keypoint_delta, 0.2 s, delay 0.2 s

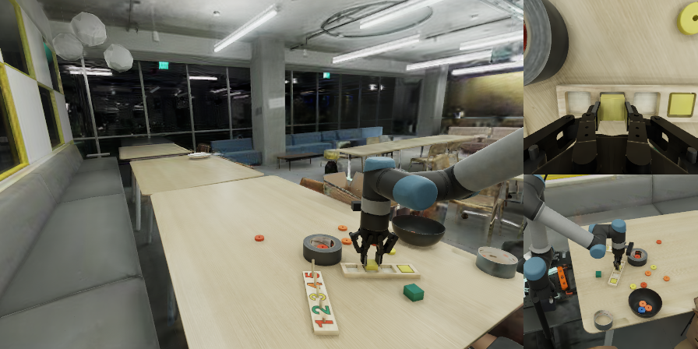R 312 431 675, 0 100 0, 100 0 -6, 29. Camera 477, -1 24 97, 100 3 0

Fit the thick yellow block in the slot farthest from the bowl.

R499510500530501497472501501
